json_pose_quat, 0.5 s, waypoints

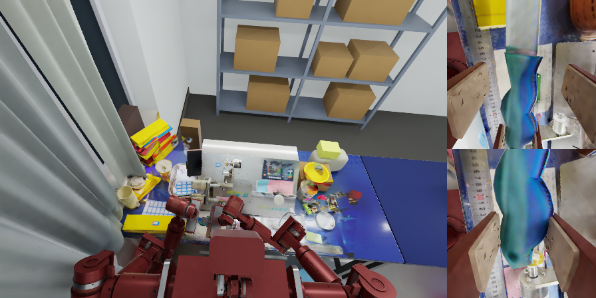R 333 90 124, 29 27 -92, 95 -14 26, 30. L 342 164 146, 28 6 -96, 95 -13 27, 53. Camera -66 37 1179, 64 0 -77, 4 -100 3
{"right": {"position": [0.333, 0.090, 0.124], "rotation": [0.004, -0.727, -0.656, -0.204], "gripper": 0.030}, "left": {"position": [0.342, 0.164, 0.146], "rotation": [0.073, 0.741, 0.656, 0.126], "gripper": 0.053}}

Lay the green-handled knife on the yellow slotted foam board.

{"right": {"rotation": [0.006, -0.725, -0.658, -0.204], "gripper": 0.000}, "left": {"position": [0.345, 0.166, 0.122], "rotation": [0.067, 0.737, 0.661, 0.123], "gripper": 0.000}}
